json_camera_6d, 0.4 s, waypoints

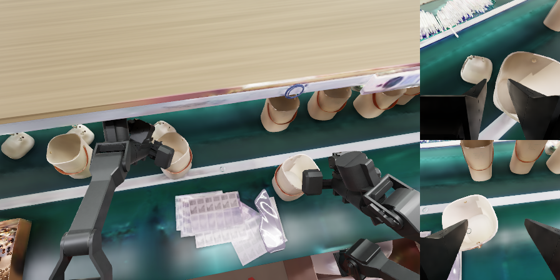R 325 89 676, -3 -21 98, 100 -5 2, 85. L -173 6 766, 30 -22 93, 90 39 -20, 30. Camera 822, 0 -47 -88
{"right": {"position": [0.325, 0.089, 0.676], "rotation": [-0.043, -0.976, -0.212, 0.998, -0.050, 0.024], "gripper": 0.085}, "left": {"position": [-0.173, 0.006, 0.766], "rotation": [0.316, -0.896, -0.312, 0.900, 0.388, -0.200], "gripper": 0.030}}

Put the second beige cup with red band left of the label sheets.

{"right": {"position": [0.325, 0.089, 0.676], "rotation": [-0.043, -0.976, -0.213, 0.998, -0.049, 0.025], "gripper": 0.086}, "left": {"position": [-0.173, 0.009, 0.775], "rotation": [0.344, -0.894, -0.287, 0.888, 0.409, -0.210], "gripper": 0.030}}
